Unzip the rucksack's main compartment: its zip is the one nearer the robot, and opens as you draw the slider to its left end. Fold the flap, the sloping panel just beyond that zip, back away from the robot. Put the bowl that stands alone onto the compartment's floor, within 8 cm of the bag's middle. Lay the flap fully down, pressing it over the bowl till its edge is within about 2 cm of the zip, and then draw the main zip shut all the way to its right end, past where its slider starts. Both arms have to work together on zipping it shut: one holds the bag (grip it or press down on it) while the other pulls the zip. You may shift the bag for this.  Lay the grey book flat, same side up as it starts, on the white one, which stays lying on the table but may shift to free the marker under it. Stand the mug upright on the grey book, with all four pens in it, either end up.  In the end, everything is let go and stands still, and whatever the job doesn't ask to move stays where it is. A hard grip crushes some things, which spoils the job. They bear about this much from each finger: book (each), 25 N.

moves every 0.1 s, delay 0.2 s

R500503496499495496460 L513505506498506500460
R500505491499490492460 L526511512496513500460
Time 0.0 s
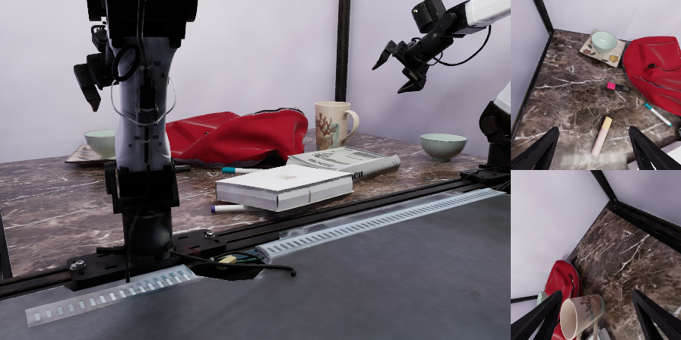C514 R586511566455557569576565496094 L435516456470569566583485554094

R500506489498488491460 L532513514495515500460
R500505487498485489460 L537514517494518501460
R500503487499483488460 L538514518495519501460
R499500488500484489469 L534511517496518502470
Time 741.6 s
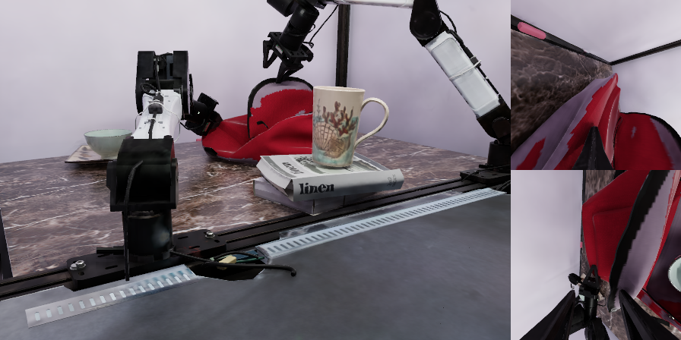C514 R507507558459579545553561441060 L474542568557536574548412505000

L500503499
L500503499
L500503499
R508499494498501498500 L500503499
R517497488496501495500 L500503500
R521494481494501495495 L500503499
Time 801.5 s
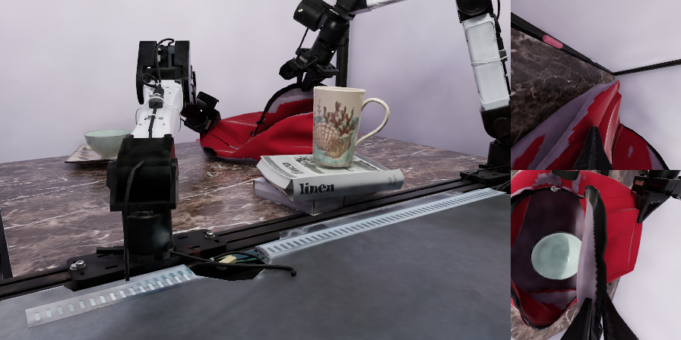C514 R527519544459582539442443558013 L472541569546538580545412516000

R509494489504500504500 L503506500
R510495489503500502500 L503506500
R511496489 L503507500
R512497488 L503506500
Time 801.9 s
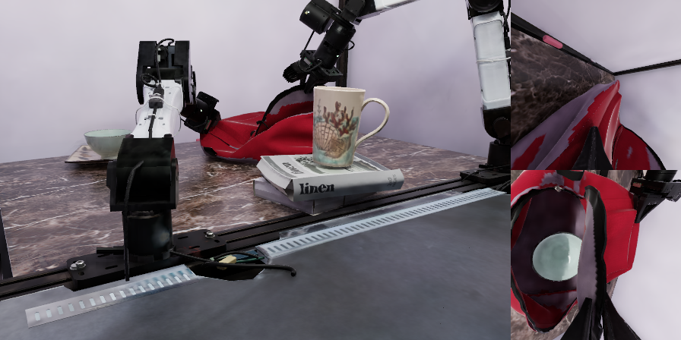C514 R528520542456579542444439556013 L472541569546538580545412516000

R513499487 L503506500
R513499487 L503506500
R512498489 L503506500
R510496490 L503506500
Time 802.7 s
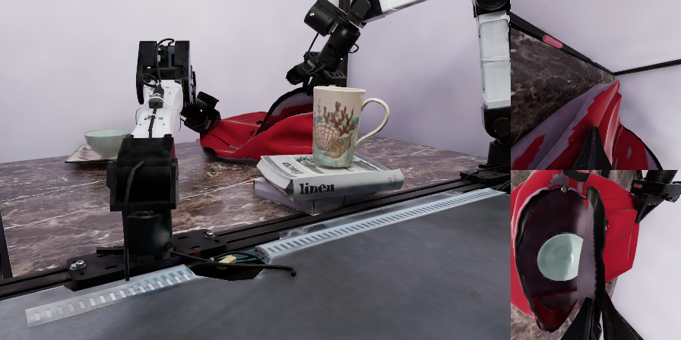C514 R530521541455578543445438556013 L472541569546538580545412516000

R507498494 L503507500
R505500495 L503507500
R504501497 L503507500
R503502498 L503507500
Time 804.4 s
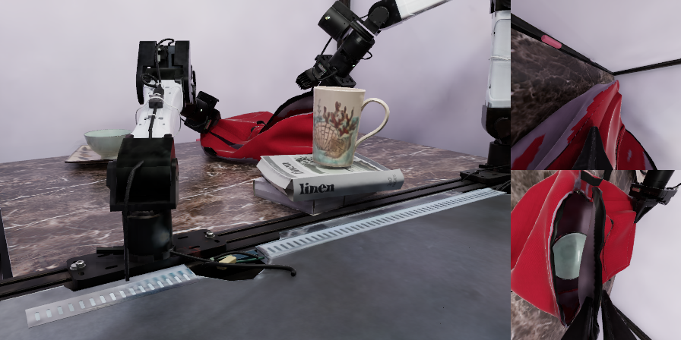C514 R535522536449571549450430550013 L472541569547537580545412515000

R496498504505501505500 L502508500
R496499503504501504500 L502508500
R497501503504500503500 L502508500
R499503502504500503500 L502508500
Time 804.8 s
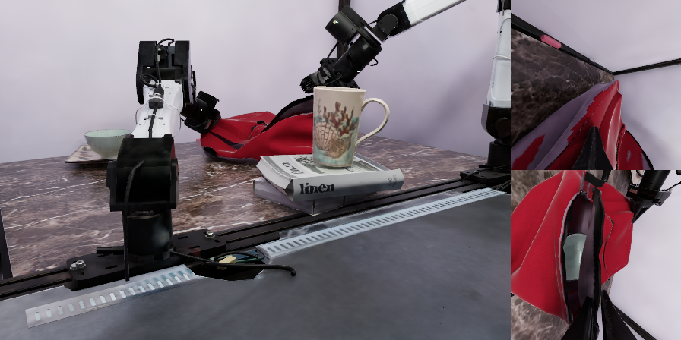C514 R536523535447568551452427549013 L472541569547537580545412515000

R499504501504500502500 L502508500
R500505501504500501500 L502508500
R500506501503500500500 L502508500
R500505501 L502508500
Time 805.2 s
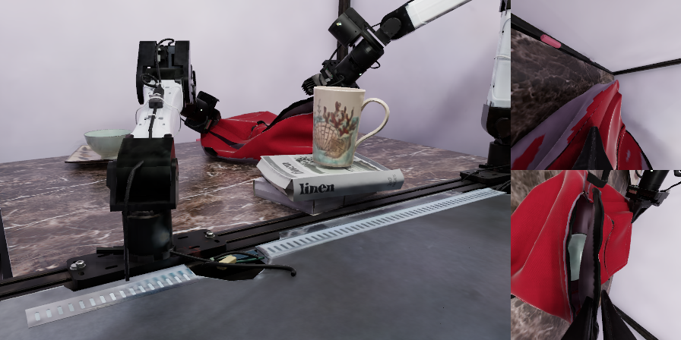C514 R536524534446566552454425547013 L472541569547537580544412515000

R499504502 L502508500
R499504502 L502508500
R499504502 L502508500
R499504502 L502508500
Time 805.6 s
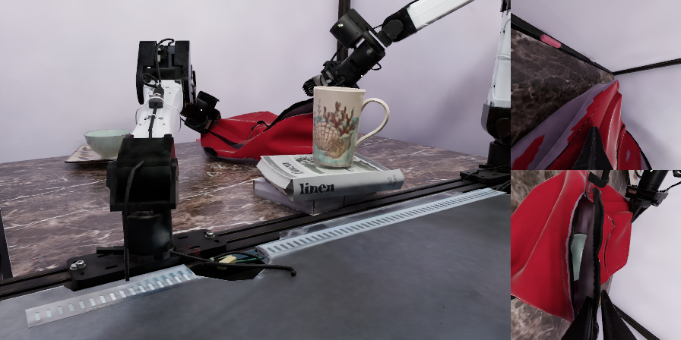C514 R537525534445565552454424547013 L472541569547537580544412515000

R499504502 L502508500
R499504502 L502508500
R499504502 L502508500
R499504502 L502508500
R499503502 L502508500
R499503502 L502508500
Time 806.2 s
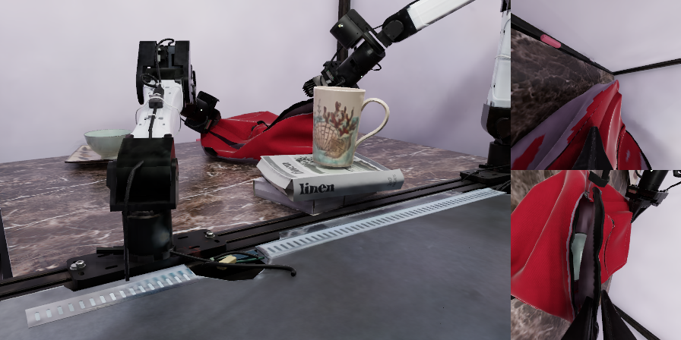C514 R537525534445565553454424546013 L472541569547537580545412515000

R499503502 L502508500
R499503502 L502508500
R499503502 L502508500
R499503502 L502508500
R499503502 L502508500
R499503501 L502508500
R499503501 L502508500
R499502501 L502508500
L502508500
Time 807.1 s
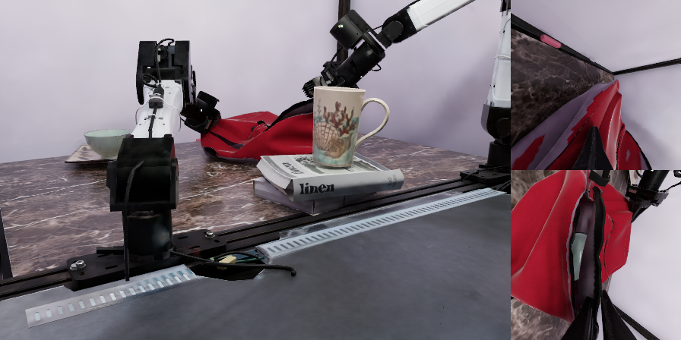C514 R536525534446565553454424545013 L472541569547537580545412515000

L502508500
L502507500
L502508500
L502508500
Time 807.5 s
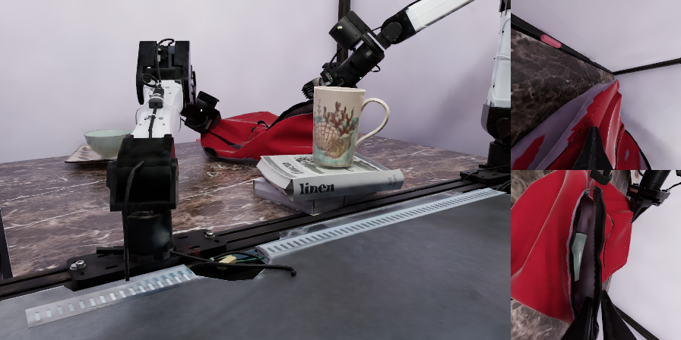C514 R536526535446565554454424545013 L472541569547537580545412515000

R511508493495499494500 L502508500
R523516488491498488500 L502507500
R525517487490498487500 L502507500
R522509490485498481500 L502508500
R519501493481498475500 L502508500
R516495495477498470500 L501508500
R516494493476498468500 L500508500
R515493495479498473500 L500507500
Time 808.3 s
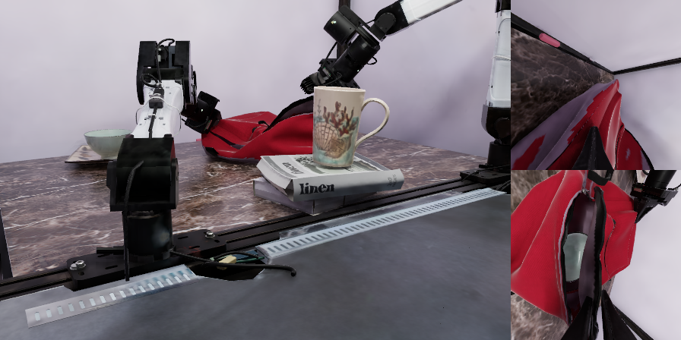C514 R535522537452575546446434552013 L473541569547537580545412515000

R513491496483499477500 L500508500
R509488499487499483500 L500508500
R502483503491499488500 L500507500
R497481506495499494500 L500508500
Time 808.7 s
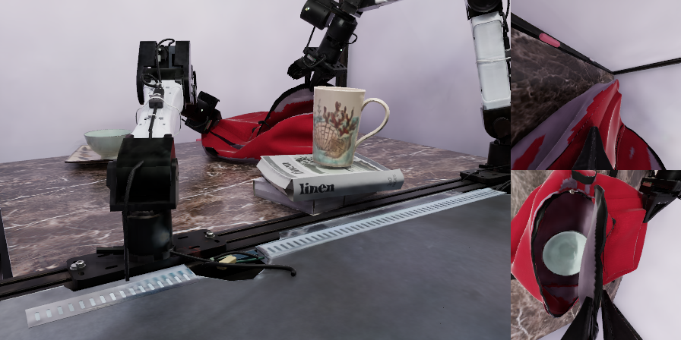C514 R530517542466587535437451561013 L473541569547537580545412515000

R493478509499499498500 L500508500
R490476510501499502500 L500508500
R491477508502499504500 L500508500
R488476509504500507500 L501507500
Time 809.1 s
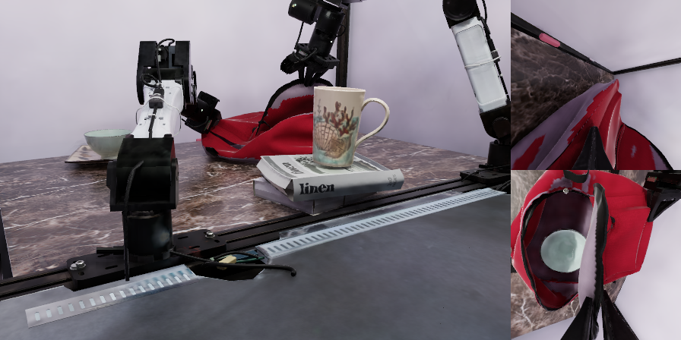C514 R528515545471590532434457562013 L473541569547537580545412515000

R485474509505500509500 L501507500
R482472511505500511500 L500507500
R480471512506500512500 L500507500
R480471510506501512500 L501507500
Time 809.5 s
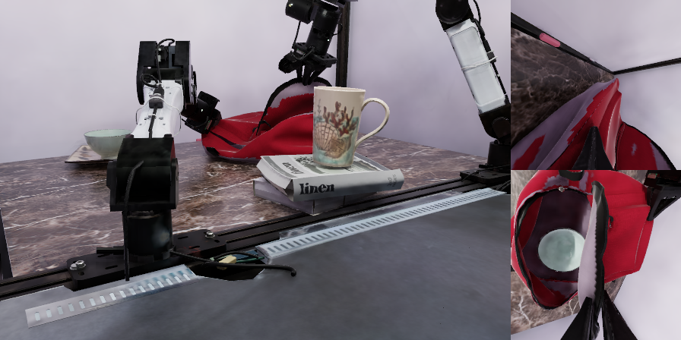C514 R527515546472590532434457562013 L473541569547537580545412515000

R479470510506501513500 L501507500
R477470511506501513500 L501507500
R477470511506501514500 L501507500
R476469512506501514500 L501507500
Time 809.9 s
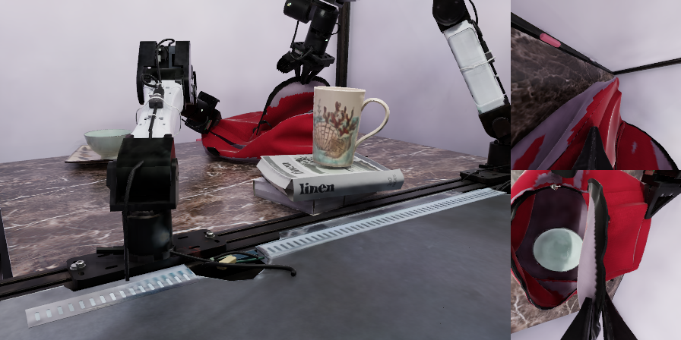C514 R527515548472590534434456561013 L472541569547537580545412515000

R478470510505500514500 L501507500
R478470509505500514500 L501507500
R480470507504500514500 L501507500
R480470506504500514500 L501507500
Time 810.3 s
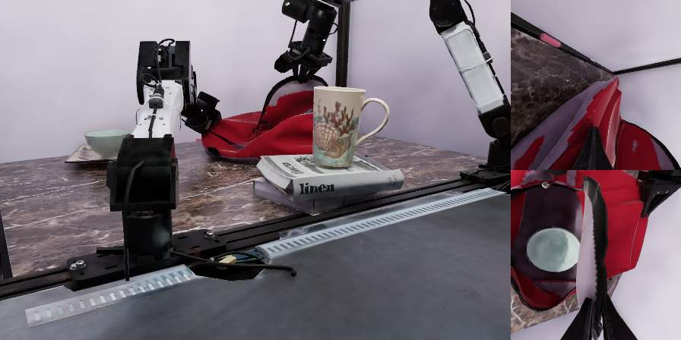C514 R525514550471589535434455560013 L472541569547538580545412515000

R480470505504500514500 L501506500
R481471505504500514500 L501507500
R481472504504500513500 L501507500
R483474503503500512500 L501507500
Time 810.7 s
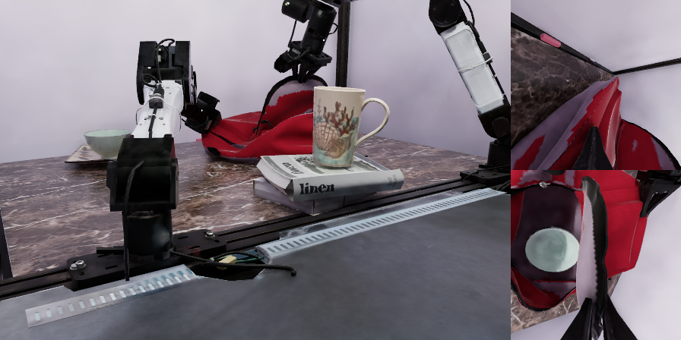C514 R525514550470589536435454560013 L472541569547537580545412515000

R485477501503500511500 L501507500
R487482500502500509500 L501507500
R489487498501500508500 L501508499
R490488498501500507500 L501508499
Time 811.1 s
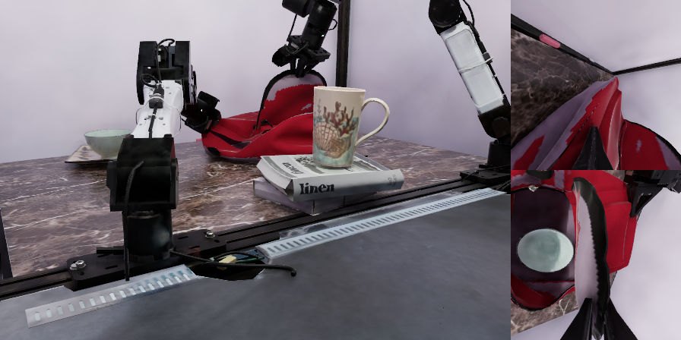C514 R523510552466586538438449559014 L472541569547537580545412515000

R492489497501500506500 L501508499
R494491496500499505500 L501508499
R495492496500499504500 L501508499
R497493495500499503500 L501508499
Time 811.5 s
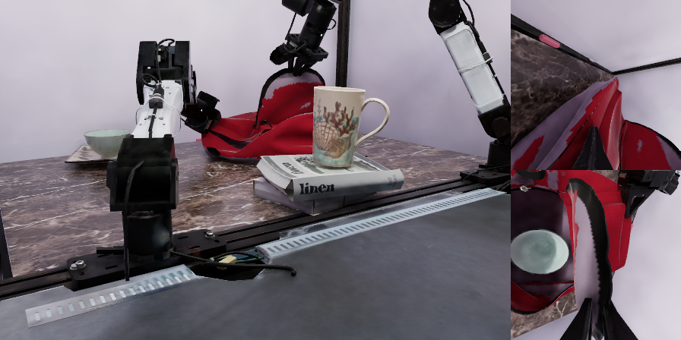C514 R522509553464585539439447559014 L472541569547537580545412515000

R497493495 L501508499
R498494495 L501508499
R498496495 L502508499
R498498495 L502509499
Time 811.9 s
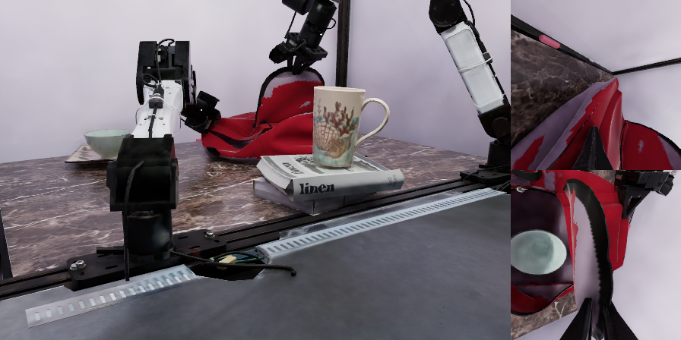C514 R521508553463584540440446559014 L472541569547537580545412514000

R498501496 L502509499
R498502496 L502509499
R498503497 L502509499
R498503497 L502509499
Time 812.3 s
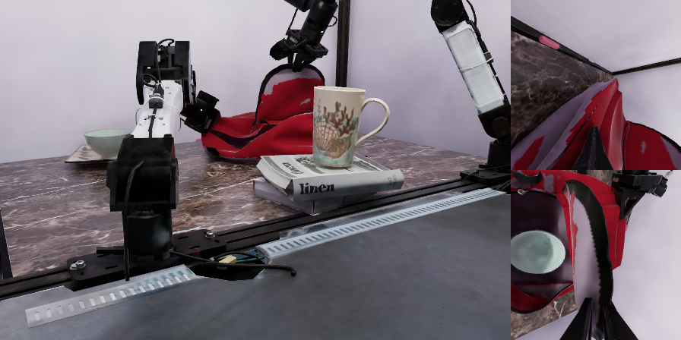C514 R521507552462583540441445559014 L472540569547536580545412514000

R498503497 L502509499
R498503497 L502509499
R498503497 L502509499
R498503498 L502510499
R499503498 L502510499
R499503498 L502510499
R499503498 L502510499
R499503498 L502510499
R499503498 L502509499
R499503498 L502509499
R497503500500499500514 L502510499
R496502502501499501512 L503510499
R499504502500500499508 L502510499
R524517513500505489500 L502509499
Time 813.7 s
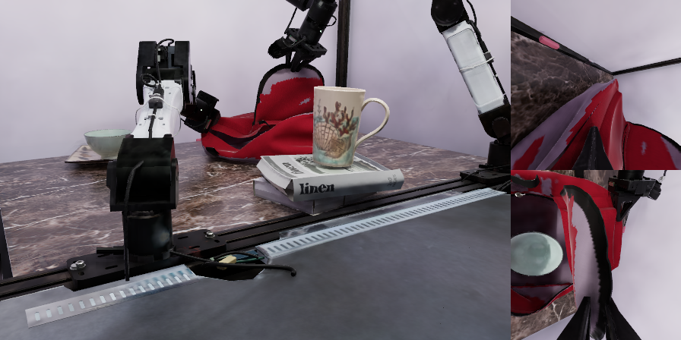C514 R513503549450578538444438555026 L472540569547536580545412514000

R539529525499510481500 L502509499
R546536527499511478500 L502507499
R548539527499511476500 L501506500
R549541527499511476500 L501506500
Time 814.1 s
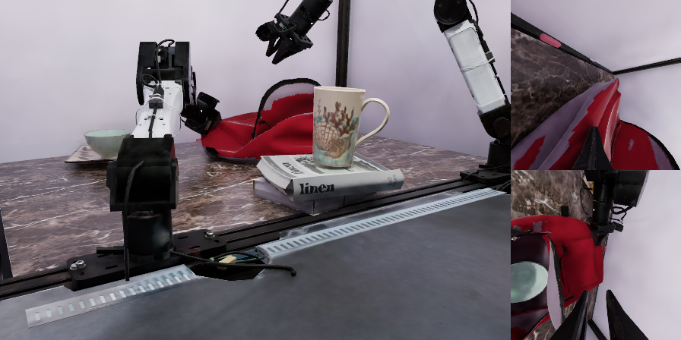C514 R507497546440572536449431552026 L472541569547537580545412515000

R547541524498511476500 L501505500
R545540518498510476500 L501505500
R538539506497507477500 L501506500
R530536496496504480500 L501505500
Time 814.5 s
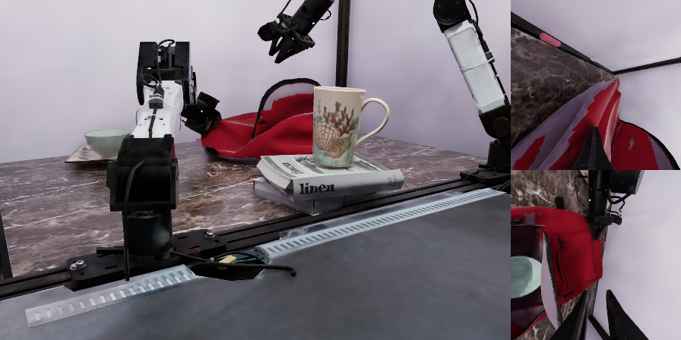C514 R511498552444573540450432554026 L472541569547537580545412515000

R524533492495502482500 L501505500
R519528492495500485500 L501505500
R514521492496500489500 L501505500
R510511492497499493500 L501505500
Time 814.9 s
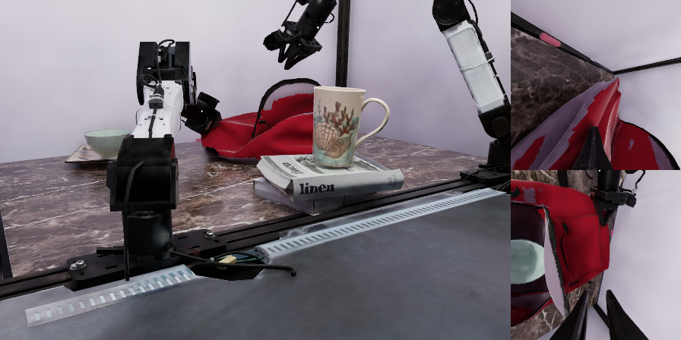C514 R517504554455579542445438557026 L472541569547537580545412515000

R507503493498499496500 L501506500
R504500494 L501505500
R501498495 L501505500
R499496497 L501505500
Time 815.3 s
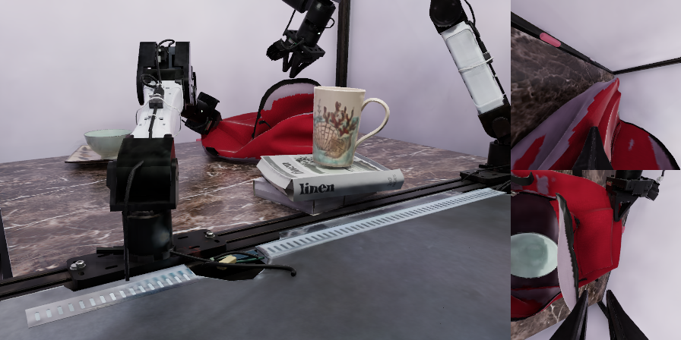C514 R520508553461583540441444558026 L472541569547537580545412515000

R498495498 L501506500
R497495499 L501505500
R498495499 L501505500
R498495499 L501505500
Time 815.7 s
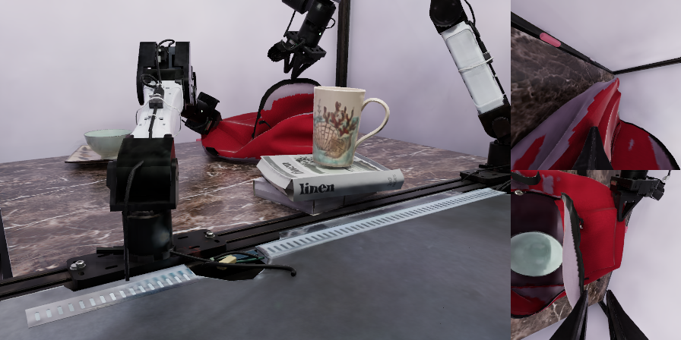C514 R520508552461583539440445558026 L473541569547537580545412515000

R498496500 L500505500
R498495500 L501505500
R498496501 L501505500
R499496501 L501505500
R510498491497500499491 L501505500
R521500481494499496491 L501505500
R526501477492499495485 L500505500
R529503473492498494487 L501505500
R527505473492498495489 L501505500
R518516480493499496500 L501505500
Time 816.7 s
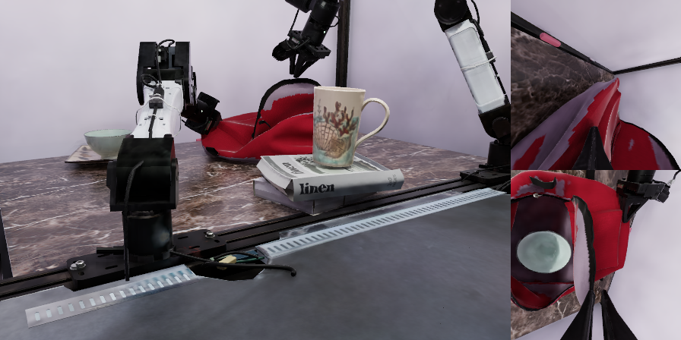C514 R525507547463586535437449559002 L473541569547537580545412515000

R509524487494500497500 L501505500
R499528498496500498500 L501505500
R492528507499501499500 L501505500
R488520513 L501505500
